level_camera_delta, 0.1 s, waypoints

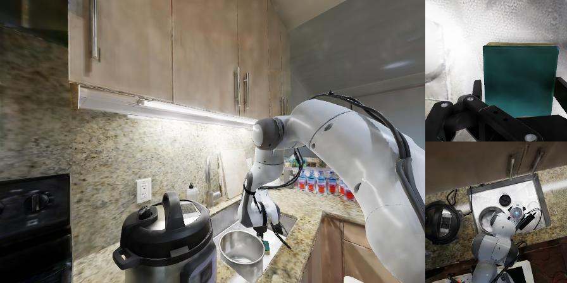R 252 572 749, 6 98 19, -29 20 -94, 75. Camera 436, 0 -1 100, 100 2 0

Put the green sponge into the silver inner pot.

R500500500499501500496
